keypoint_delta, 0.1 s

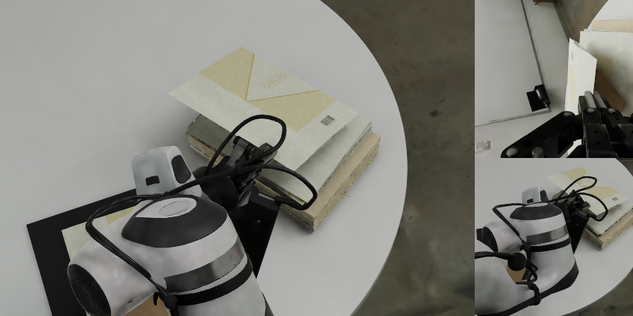R 38 868 574, 56 37 74, -22 93 -30, 3. Camera 1032, 0 84 55, 100 0 0

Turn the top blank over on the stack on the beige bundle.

R489474477501498499504490502
